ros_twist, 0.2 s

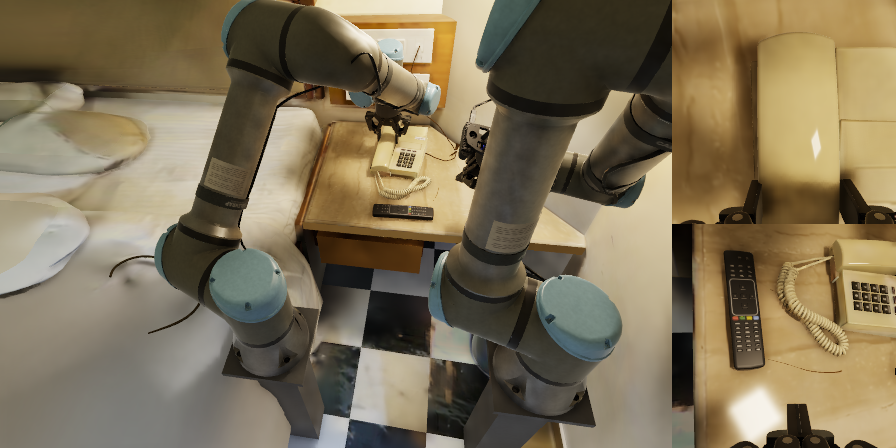R 469 -131 151, 37 39 -85, 93 -13 34, 0. L 735 74 70, 14 -1 -99, -14 -99 -1, 53. Camera -338 3 851, 65 17 -74, 16 -98 -8

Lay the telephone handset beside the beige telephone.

right_twist: {linear: {x: 0.000, y: 0.000, z: 0.000}, angular: {x: 0.00, y: 0.00, z: 0.00}}
right_gripper: {position: 0.000}
left_twist: {linear: {x: 0.000, y: 0.039, z: 0.111}, angular: {x: 0.00, y: 0.02, z: 0.00}}
left_gripper: {position: 0.013}
